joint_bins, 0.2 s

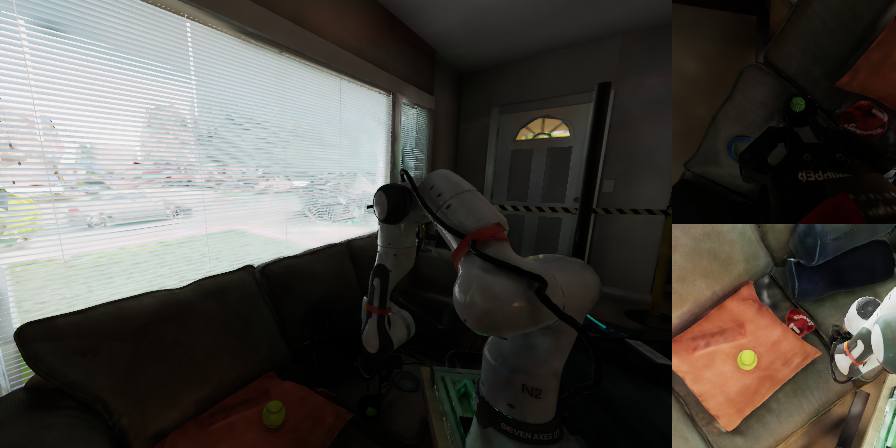R joints -61 54 0 -128 -21 182 43, 243 -384 111, -1 0 -100, 99 12 -1, 37. Camera 245 458 833, 15 -97 -17, -99 -15 -1

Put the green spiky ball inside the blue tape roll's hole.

128 128 128 128 126 128 130 108
